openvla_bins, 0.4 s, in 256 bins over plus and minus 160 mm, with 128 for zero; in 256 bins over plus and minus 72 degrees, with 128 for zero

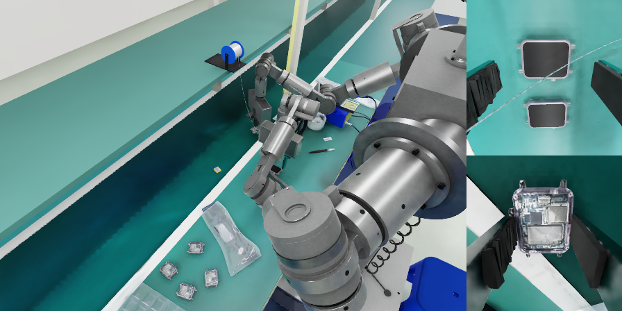R 117 -131 1357, 0 71 70, -30 -67 68, 39. L 178 25 1174, 0 70 71, 79 44 -43, 66. Camera 904, 0 -71 -71

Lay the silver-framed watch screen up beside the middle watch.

128 124 124 128 128 128 0 128 128 128 128 128 128 172
